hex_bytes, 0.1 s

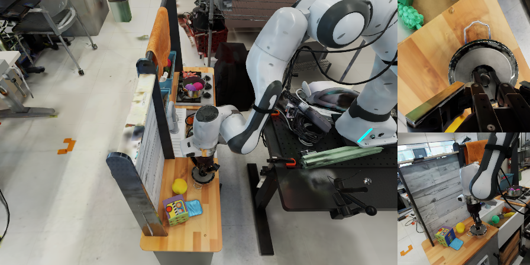R 30 844 498, -1 100 0, 85 1 -53, 18. Camera 895, 1 77 64, 100 -1 0

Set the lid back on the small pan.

800800800800800800FFF
